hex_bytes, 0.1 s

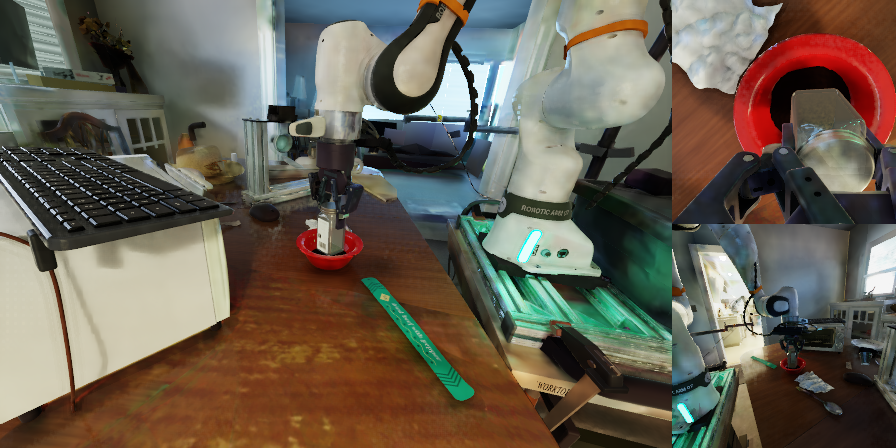R 5 225 529, 1 100 0, 67 0 -74, 47. Camera 322, 2 40 91, 100 -6 0

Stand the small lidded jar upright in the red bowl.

7FF801824800800800A6F
